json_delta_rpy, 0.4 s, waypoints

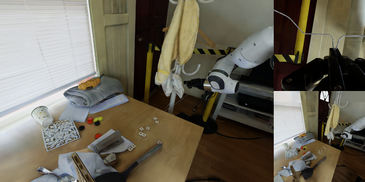R 793 -123 120, 94 4 -34, -10 98 -16, 5. Camera 204 722 616, 70 -48 -52, -55 -84 4

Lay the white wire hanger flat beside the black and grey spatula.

{"arm": {"position": {"x": 0.0, "y": 0.3, "z": 0.3}, "rotation": {"roll": 0.3, "pitch": 0.4, "yaw": 1.8}, "grip": 0.00}}
